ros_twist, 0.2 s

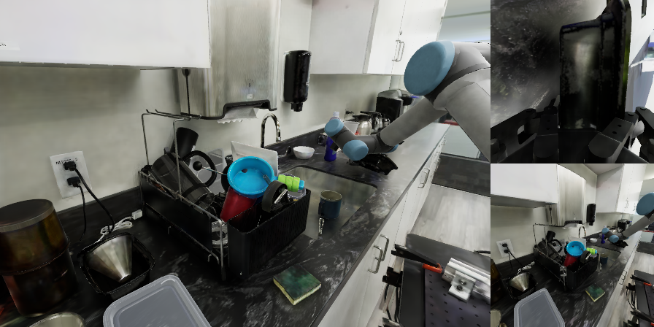R 599 -481 220, -27 -74 -62, -21 -58 79, 24. Camera 282 675 588, 64 -68 -34, -73 -69 0

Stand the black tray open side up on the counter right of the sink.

twist: {linear: {x: 0.002, y: 0.002, z: -0.010}, angular: {x: 0.00, y: 0.00, z: 0.00}}
gripper: {position: 0.000}
